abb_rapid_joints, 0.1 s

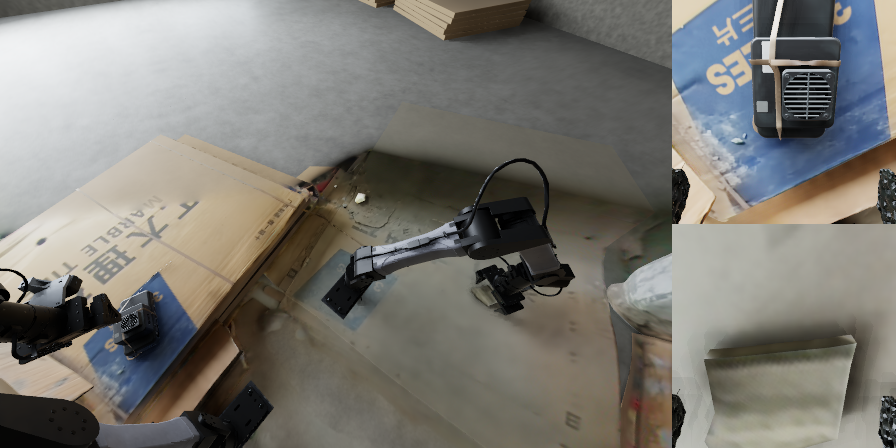R joints -142 141 96 -45 0 -20, -342 -503 16, 1 1 -100, -85 53 0, 94. L joints 6 98 85 -71 4 26, 335 257 250, 11 -5 -99, -34 -94 1, 94. Camera -120 1 795, 36 -42 -83, -76 -65 0
T_ROB_R: MoveAbsJ [-141.5,141.4,95.8,-44.9,-0.3,-20.2], vmax, fine, tool0;
T_ROB_R: g_MoveTo 94.0;
T_ROB_L: MoveAbsJ [6.4,98.1,85.3,-70.5,3.7,25.6], vmax, fine, tool0;
T_ROB_L: g_MoveTo 94.0;

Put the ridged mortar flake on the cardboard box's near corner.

T_ROB_R: g_MoveTo 90.5;
